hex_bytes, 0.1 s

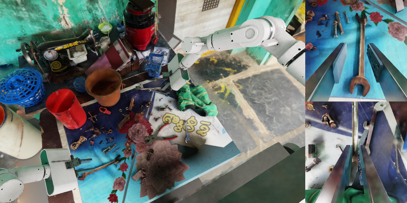R 59 825 576, -46 89 -3, -8 0 100, 9. L -263 825 174, 56 78 29, 45 0 -89, 31. Camera 893, 0 86 51, 100 0 0

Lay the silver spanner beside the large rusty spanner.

8F672A7E98537F6752FFF90D78480684184B7C0B00
